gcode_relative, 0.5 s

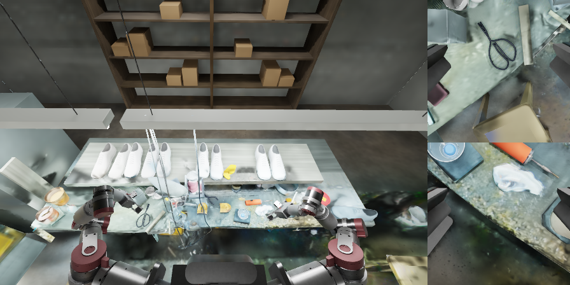R 363 -340 227, 37 14 -92, 60 -79 12, 82. L 370 454 301, 27 -2 -96, -64 -75 -17, 82. Camera -71 21 1292, 68 -1 -73, 0 -100 1

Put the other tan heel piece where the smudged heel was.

T1 G91 G1 X37.8 Y124.0 Z-34.4 A10.3 B-5.0 C-0.8 S82.2
